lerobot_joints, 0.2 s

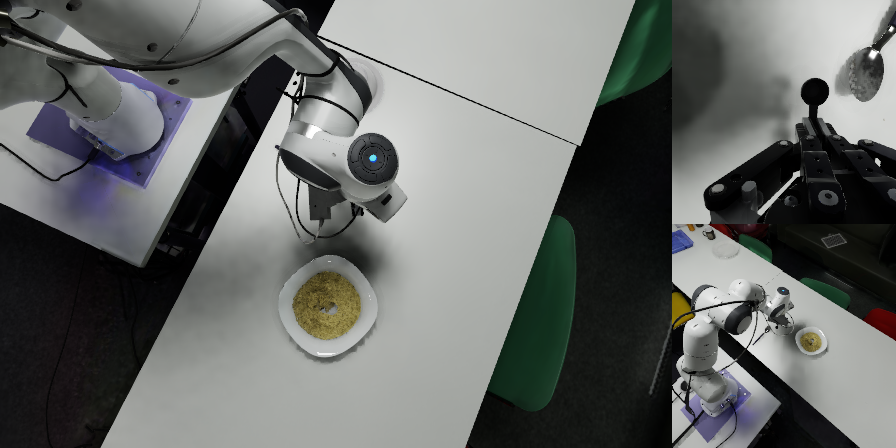R joints -1 27 6 -122 6 146 -27, 551 64 59, -7 10 -99, -45 89 12, 6. Camera 592 -126 829, -6 13 -99, 91 41 0
{"j1.pos": -0.9, "j2.pos": 27.4, "j3.pos": 6.0, "j4.pos": -122.4, "j5.pos": 5.7, "j6.pos": 146.4, "j7.pos": -27.0, "grip.pos": 7}

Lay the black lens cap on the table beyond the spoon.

{"j1.pos": 1.4, "j2.pos": 33.3, "j3.pos": 6.1, "j4.pos": -113.4, "j5.pos": 4.6, "j6.pos": 142.2, "j7.pos": -24.4, "grip.pos": 0}
